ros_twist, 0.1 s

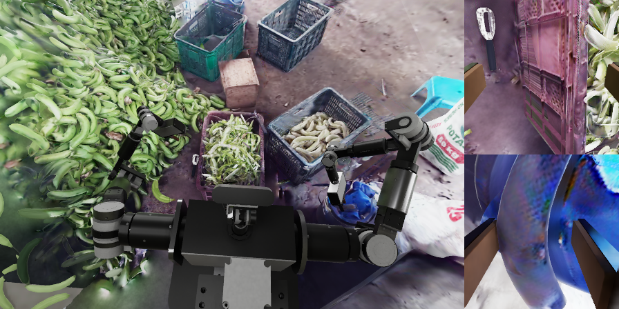R 254 -509 309, -38 -46 -80, 90 -39 -20, 42. L 556 314 359, 14 -46 -88, -2 -89 46, 74. Camera -198 18 1527, 50 2 -87, 6 -100 1

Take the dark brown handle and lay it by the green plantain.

right_twist: {linear: {x: 0.041, y: 0.071, z: 0.138}, angular: {x: 0.00, y: 0.00, z: 0.00}}
right_gripper: {position: 0.035}
left_twist: {linear: {x: 0.000, y: 0.000, z: 0.000}, angular: {x: 0.00, y: 0.00, z: 0.00}}
left_gripper: {position: 0.074}
